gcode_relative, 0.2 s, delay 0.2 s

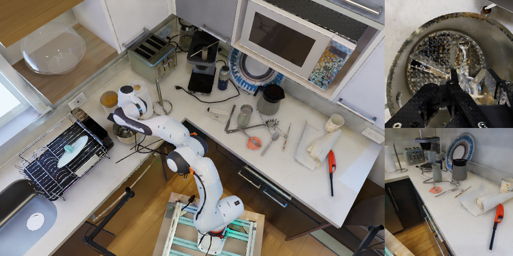R 670 -390 99, 21 17 -96, 97 -16 18, 41. Camera 56 276 1502, 13 -48 -87, -97 -25 0

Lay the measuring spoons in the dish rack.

G91 G1 X2.4 Y2.0 Z-12.2 A0.1 B0.1 C0.3 S41.4
